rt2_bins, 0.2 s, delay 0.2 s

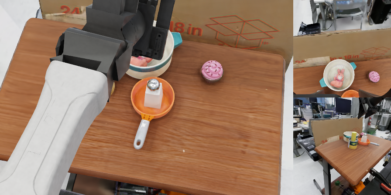R 571 -11 197, 80 -1 -59, -2 -100 0, 69. Camera 158 -144 798, 44 12 -89, 27 -96 0

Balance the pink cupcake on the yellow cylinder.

0 135 100 110 128 130 117 16
